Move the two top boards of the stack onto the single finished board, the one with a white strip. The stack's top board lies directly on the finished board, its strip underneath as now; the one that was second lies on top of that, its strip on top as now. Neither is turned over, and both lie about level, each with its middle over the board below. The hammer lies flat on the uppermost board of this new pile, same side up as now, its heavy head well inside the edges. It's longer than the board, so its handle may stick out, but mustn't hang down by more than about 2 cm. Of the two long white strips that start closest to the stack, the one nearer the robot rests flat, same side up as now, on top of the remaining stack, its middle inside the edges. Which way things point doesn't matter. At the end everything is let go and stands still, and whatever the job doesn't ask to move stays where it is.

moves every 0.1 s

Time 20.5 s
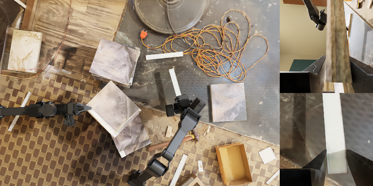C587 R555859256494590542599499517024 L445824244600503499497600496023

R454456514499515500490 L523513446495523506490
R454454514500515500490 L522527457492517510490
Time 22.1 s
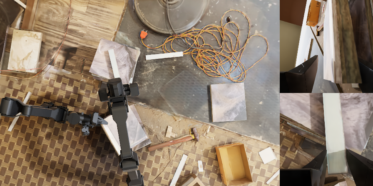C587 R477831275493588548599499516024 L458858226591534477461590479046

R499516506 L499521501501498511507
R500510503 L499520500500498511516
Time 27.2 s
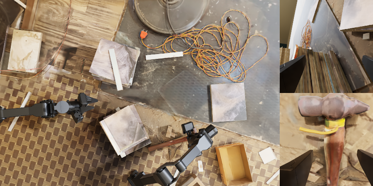C587 R568879203484599495528499404063 L446841252589544511464584460081

R498519500
R498518499
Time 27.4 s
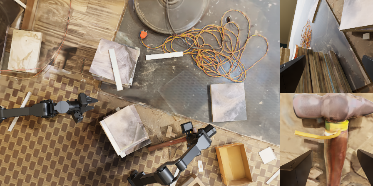C587 R568883203484599495528499404063 L446841252589544511464584460081

R499510500500500500460
R500503500500500500460
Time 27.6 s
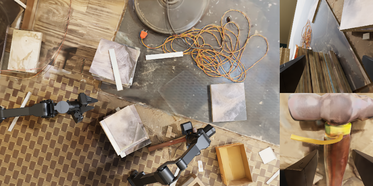C587 R568885203485599495528499404039 L446841252589544511464584460081

R500500500500500500460
R500500501500500500473
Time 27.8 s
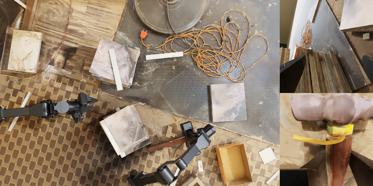C587 R568885203485599495528499404027 L446841252589544511464584460081

R500500500500500500475
R500500500500500500475
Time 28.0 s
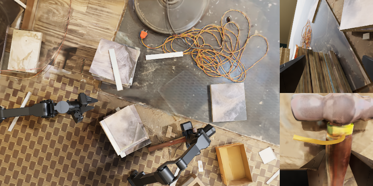C587 R568885203485599495528499404027 L446841252589544511464584460081

R500500500500500500475
R499488500
R499477500
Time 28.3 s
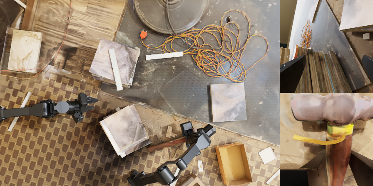C587 R567883203484599494528499404027 L446841252589544511464584460081

R500464499
R500458499
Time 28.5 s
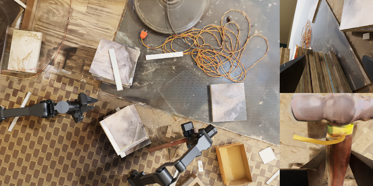C587 R567875203484599495528499404027 L446841252589544511464584460081

R499462500
R499470500
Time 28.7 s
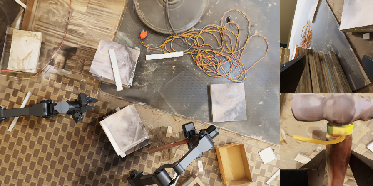C587 R567868203484599494528499404027 L446841252589544511464584460081

R500484500
R500494500
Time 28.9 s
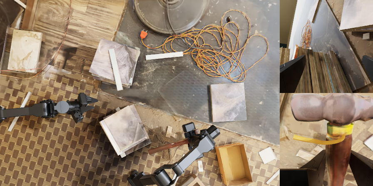C587 R567865203484599494528499404027 L446841252589544511464584460081

hold
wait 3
R490497506500498500490
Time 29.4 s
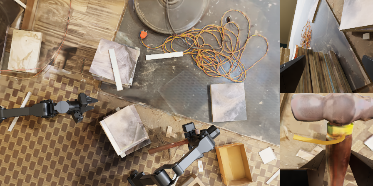C587 R567865203484599494529499404027 L446841252589544511464584460081

R480495512500497500490
R463492521500493500490
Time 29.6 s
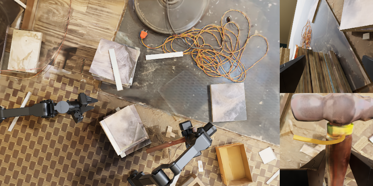C587 R562864206484599494532499405027 L446841252589544511464584460081

R451489526500491500490
R442488528500488499490
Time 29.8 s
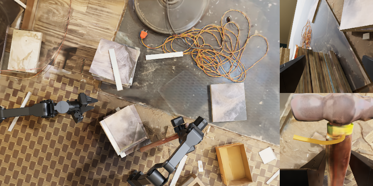C587 R551862212486599493539499408027 L446841252589544511464584460081

R439489526500487500490
R436491519499485500490
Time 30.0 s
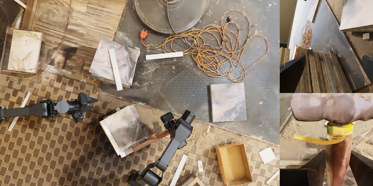C587 R539860217487599491547499412027 L446841252589544511464584460081

R434492515499484500490
R433494507500482500490
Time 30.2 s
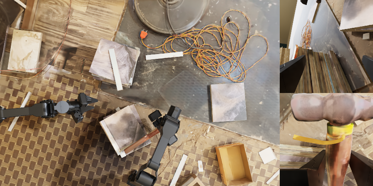C587 R525858220488599489557498418027 L446841252589544511464584460081

R433496501500481500490
R434500490500479501490
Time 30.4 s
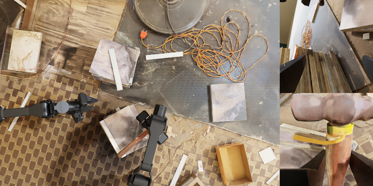C587 R512857219489599487568498427027 L446841252589544511464584460081

R435502484501476501490
R436505478500474501490
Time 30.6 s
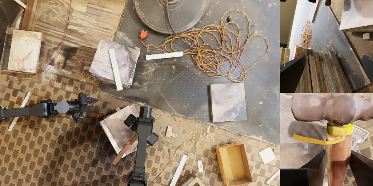C587 R499858215491599486580498439027 L446841252589544511464584460081

R437505476500472500490
R445507478500474501490
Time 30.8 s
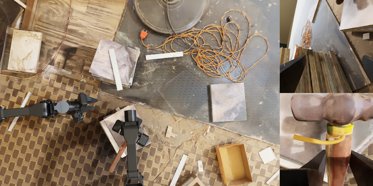C587 R486859210494599484590499456027 L446841252589544511464584460081

R454508481501478501490
R473513490501487501490
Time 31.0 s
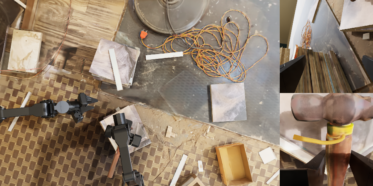C587 R478861207495599484595500469027 L446841252589544511464584460081

R488517496500494500490
R498518500
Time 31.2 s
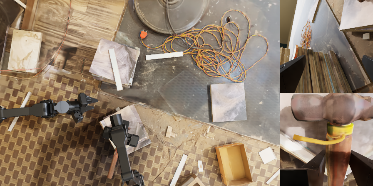C587 R477864206495599484596500472027 L446841252589544511464584460081

R500516500
R500509500500500500529
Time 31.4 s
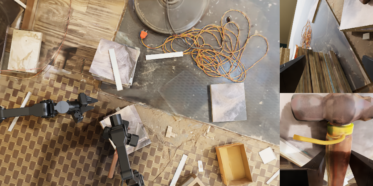C587 R477867206496599484596500472027 L446841252589544511464584460081

R500503500500500500529
R500501499500500500527
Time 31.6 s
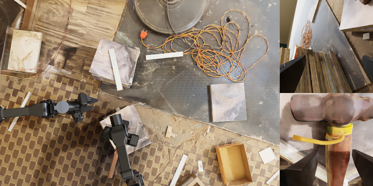C587 R477867206496599484596500472053 L446841252589544511464584460081

R500501499500500500506
hold
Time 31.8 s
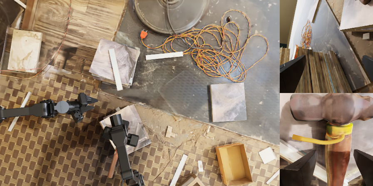C587 R477867206496599484596500472053 L446841252589544511464584460081

hold
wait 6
R500490501500500500509
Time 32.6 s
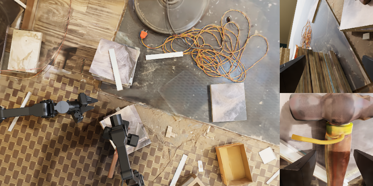C587 R476867207496599484596500472056 L446841252589544511464584460081

R500478501500500500509
R504468503502500501515
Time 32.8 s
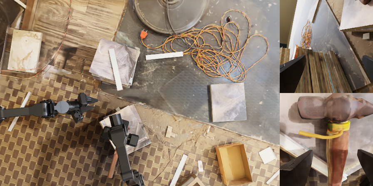C587 R477862207495599485596500472066 L446841252589544511464584460081

R509464503503501501510
R525470505510503501510
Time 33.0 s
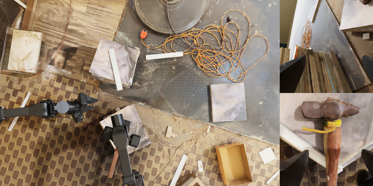C587 R479855208494599488595502470076 L446841252589544511464584460081

R539478506516504501500
R553482509521506498505
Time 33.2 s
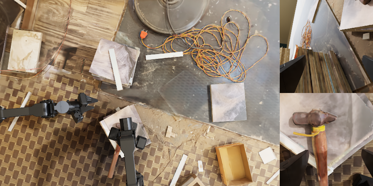C587 R488851209493600500594506467077 L446841252589544511464584460081

R558482510523507496500
R562481509523507492505
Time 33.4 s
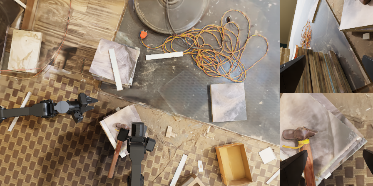C587 R500847211497599517593509463080 L446841252589544511464584460081

R562481509523506489500
R557482509520505487505
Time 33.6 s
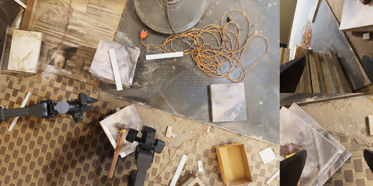C587 R513844213506595531592507461082 L446841252589544511464584460081

R554483508517505486500
R539487506512503488500
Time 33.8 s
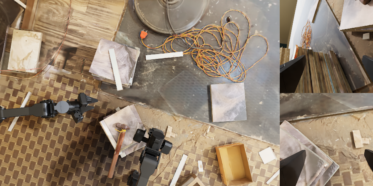C587 R522841214515590541591503459084 L446841252589544511464584460081

R528491503508502491500
R513496502503500495500
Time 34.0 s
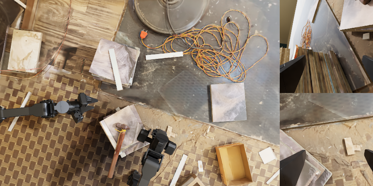C587 R527840215521587545591500458084 L446841252589544511464584460081

R505498501
R499499500
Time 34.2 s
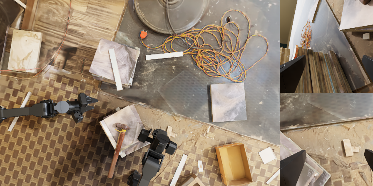C587 R527839215521587545591500458084 L446841252589544511464584460081

hold
hold
